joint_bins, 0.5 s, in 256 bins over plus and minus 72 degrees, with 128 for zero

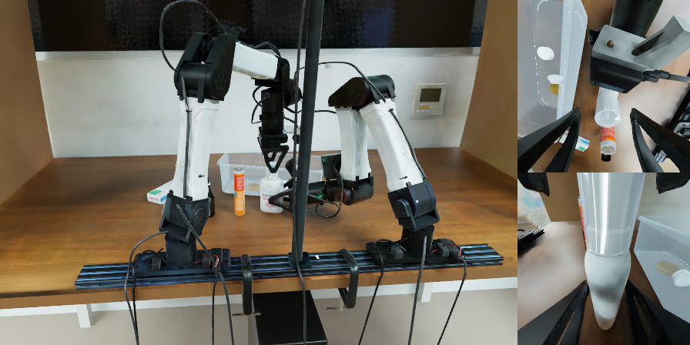R joints 27 125 24 82 -48 -14, 264 32 41, 22 95 -21, 97 -23 0, 47. L joints -40 104 89 -73 0 50, 268 30 142, 2 -1 -100, -100 -3 -1, 62. Camera -704 150 511, 92 -8 -37, -8 -100 0

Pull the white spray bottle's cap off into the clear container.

128 129 128 130 128 129 0 128 128 128 128 128 128 141
